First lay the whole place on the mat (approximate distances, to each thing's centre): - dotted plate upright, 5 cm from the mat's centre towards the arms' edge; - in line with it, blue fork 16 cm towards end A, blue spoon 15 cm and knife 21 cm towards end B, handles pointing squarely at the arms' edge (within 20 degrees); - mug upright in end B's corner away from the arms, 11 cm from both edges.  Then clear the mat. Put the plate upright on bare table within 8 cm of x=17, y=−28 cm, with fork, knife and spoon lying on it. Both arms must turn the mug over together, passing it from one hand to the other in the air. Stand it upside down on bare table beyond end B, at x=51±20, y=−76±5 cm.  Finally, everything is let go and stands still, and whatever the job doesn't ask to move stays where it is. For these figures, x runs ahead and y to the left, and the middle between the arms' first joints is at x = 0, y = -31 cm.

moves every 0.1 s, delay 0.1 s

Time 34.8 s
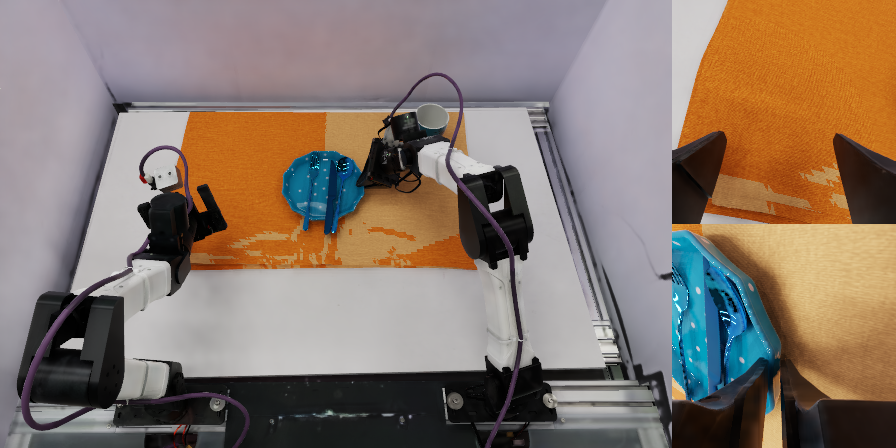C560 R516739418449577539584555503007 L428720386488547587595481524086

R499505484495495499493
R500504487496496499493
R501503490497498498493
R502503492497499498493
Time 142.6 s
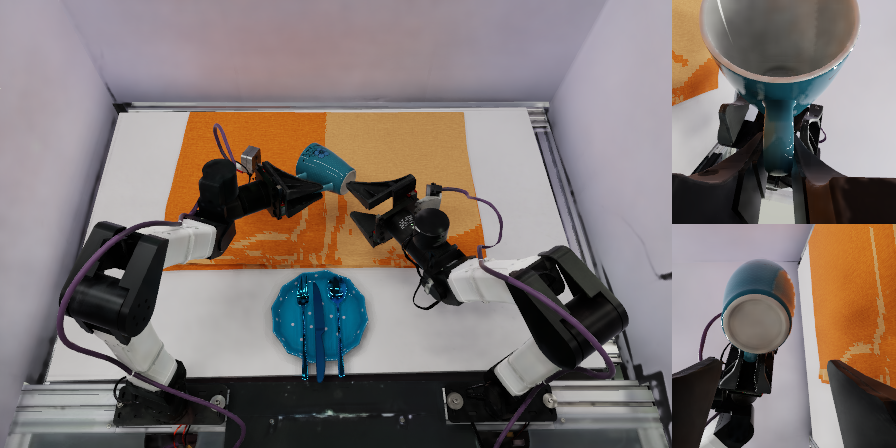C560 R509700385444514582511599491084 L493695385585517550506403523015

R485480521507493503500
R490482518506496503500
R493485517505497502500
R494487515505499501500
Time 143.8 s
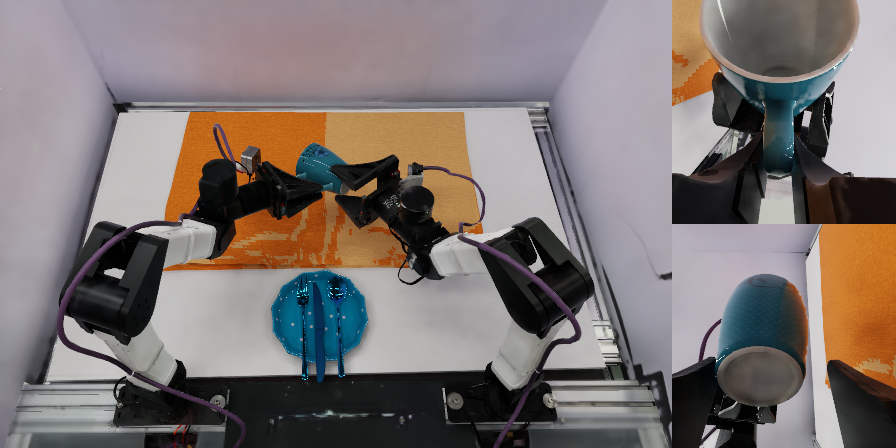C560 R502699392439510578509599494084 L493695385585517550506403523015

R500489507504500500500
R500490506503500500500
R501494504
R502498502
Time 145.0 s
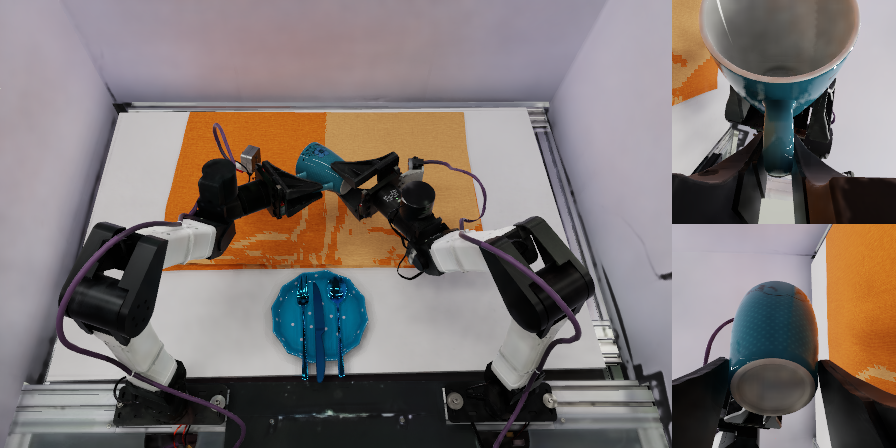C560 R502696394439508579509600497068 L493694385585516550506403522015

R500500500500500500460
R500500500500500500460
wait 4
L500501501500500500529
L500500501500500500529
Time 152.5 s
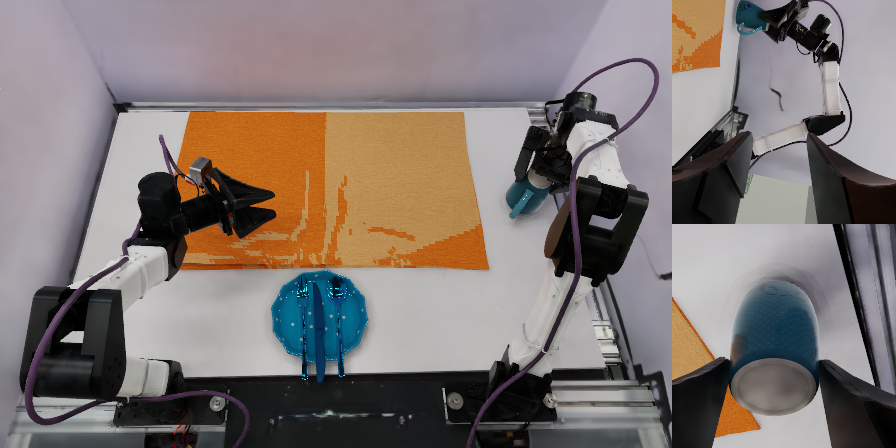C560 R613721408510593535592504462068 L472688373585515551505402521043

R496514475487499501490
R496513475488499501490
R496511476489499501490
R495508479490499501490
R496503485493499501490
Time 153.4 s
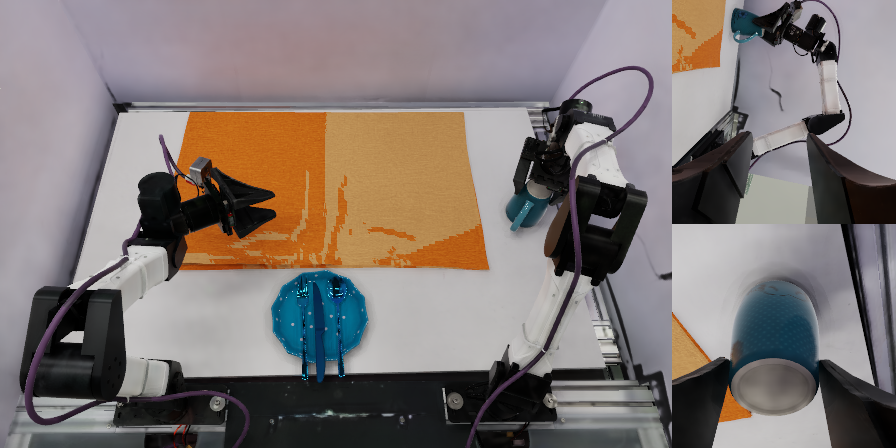C560 R612724402510596526593500463068 L472688373585515551505402521043

R498500498
R498500499
hold
R499500499500500501517
R499500499500500501517
R499500499500500501516
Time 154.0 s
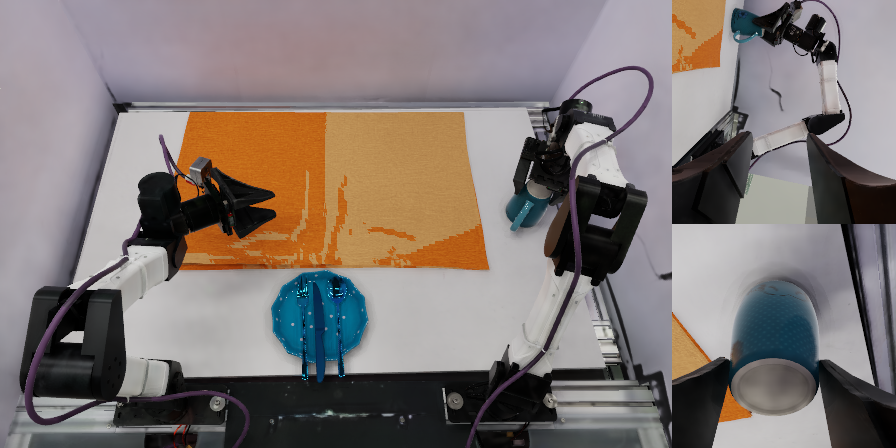C560 R612724401510596525593500463082 L472688373585515551505402521043

R499499502
R500499503
R500499503
R500499503
R500490503
R501482503
R501467504
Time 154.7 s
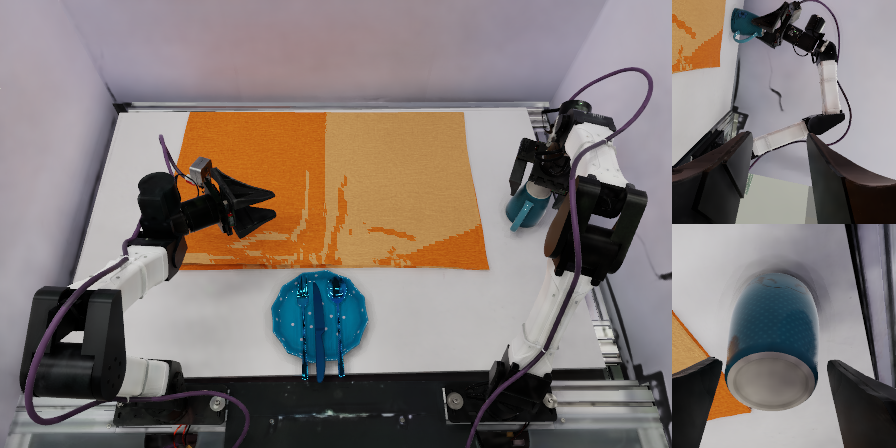C560 R612724401510597524593500463084 L472688373585515551505402521043

R502454505
R501452504
R500459499
R498479494496500501500
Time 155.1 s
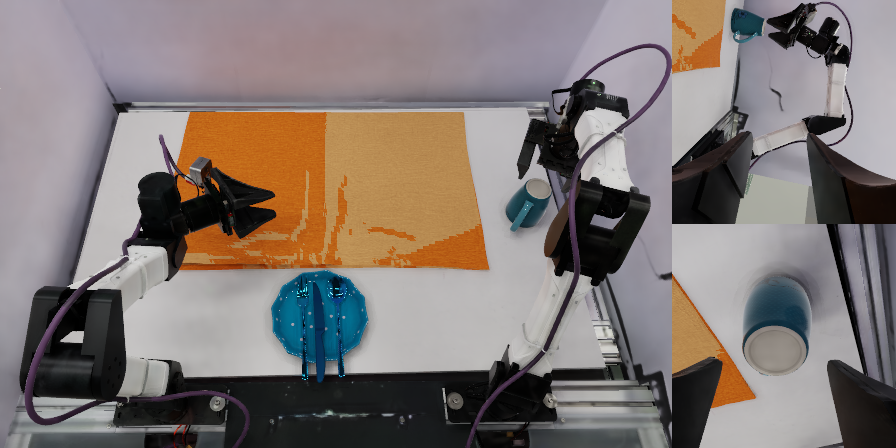C560 R613709404511595530593501463084 L472688373585515551505402521043

R498495492495500502500
R498506493494500502500
R498508496495500502500
R500507499497500501500
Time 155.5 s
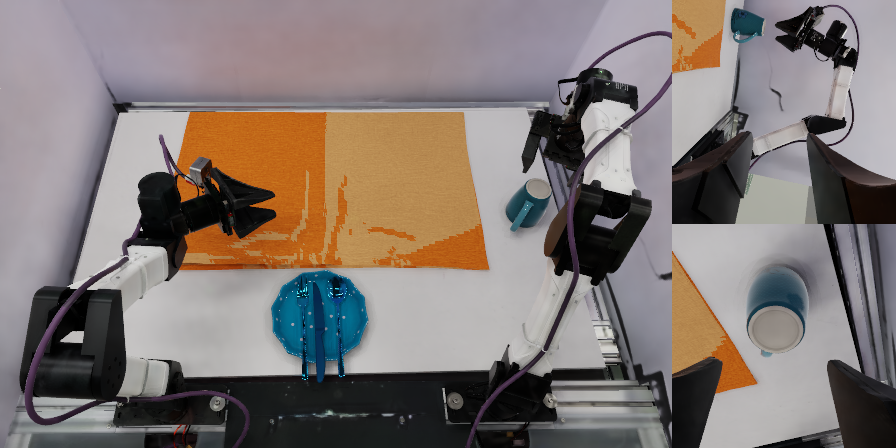C560 R612706402511596527593500463084 L472688373585515551505402521043

R500504501
R501501502
R501499502
R501499502
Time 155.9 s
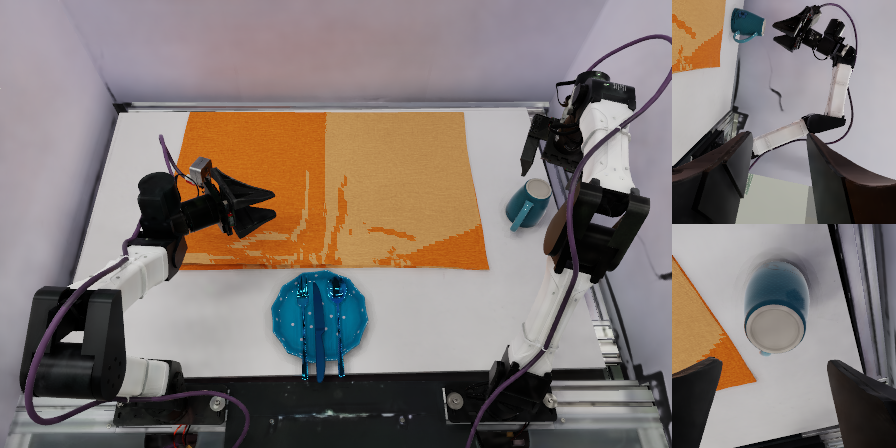C560 R612707402510596525593500463084 L472688373585515551505402521043

hold
hold
hold
hold
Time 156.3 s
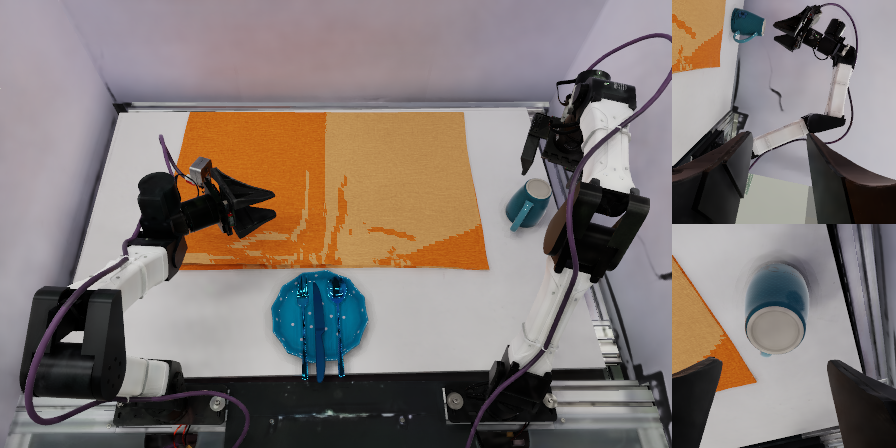C560 R612707402510596525593500463084 L472688373585515551505402521043

hold
hold
hold
hold
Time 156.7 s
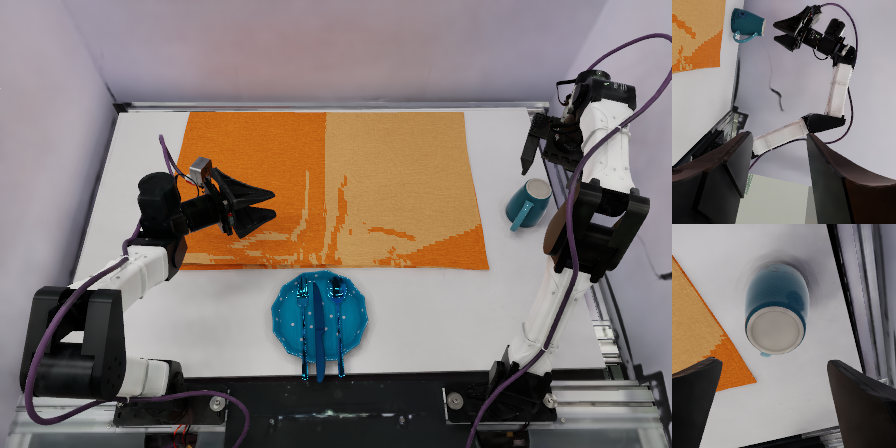C560 R612707402510596525593500463084 L472688373585515551505402521043

hold
hold
hold
hold
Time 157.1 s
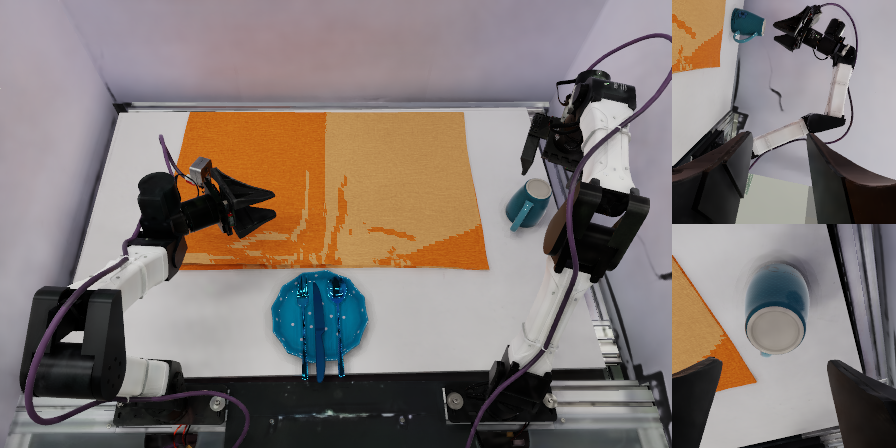C560 R612707402510596525593500463084 L472688373585515551505402521043

hold
hold
hold
hold
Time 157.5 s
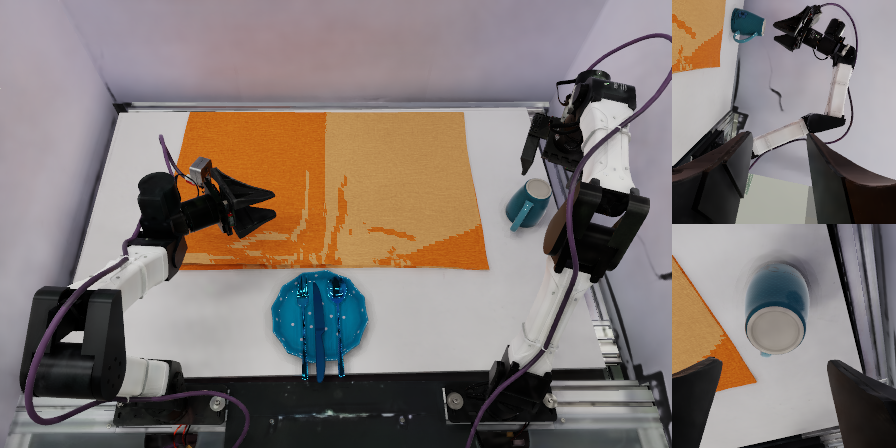C560 R612707402510596525593500463084 L472688373585515551505402521043

done
